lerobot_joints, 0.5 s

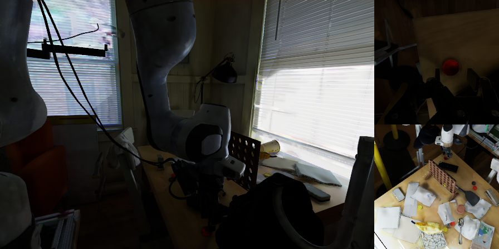R joints -24 19 22 -145 -25 160 30, 445 17 37, -1 0 -100, 16 99 -1, 51. Camera 182 -374 431, 43 88 -22, 90 -43 2
{"j1.pos": -24.3, "j2.pos": 18.9, "j3.pos": 21.9, "j4.pos": -145.3, "j5.pos": -25.2, "j6.pos": 160.3, "j7.pos": 30.4, "grip.pos": 58}

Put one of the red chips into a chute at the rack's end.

{"j1.pos": -23.9, "j2.pos": 20.1, "j3.pos": 21.3, "j4.pos": -144.3, "j5.pos": -25.9, "j6.pos": 161.0, "j7.pos": 30.5, "grip.pos": 58}
